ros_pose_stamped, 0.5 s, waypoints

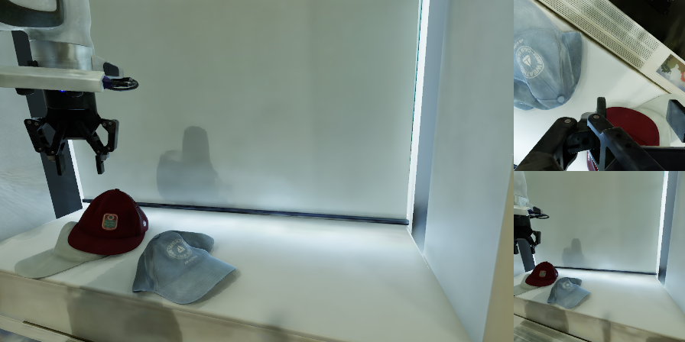R 416 23 269, 2 12 -99, -53 85 9, 60. Camera 56 -438 356, 93 29 -22, 28 -96 -6
pose: {position: {x: 0.4155, y: 0.0225, z: 0.2694}, orientation: {x: -0.273, y: 0.960, z: 0.054, w: 0.026}}
gripper: {position: 0.0603}

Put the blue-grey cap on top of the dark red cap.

pose: {position: {x: 0.4740, y: -0.0369, z: 0.2265}, orientation: {x: -0.392, y: 0.919, z: 0.033, w: 0.021}}
gripper: {position: 0.0554}
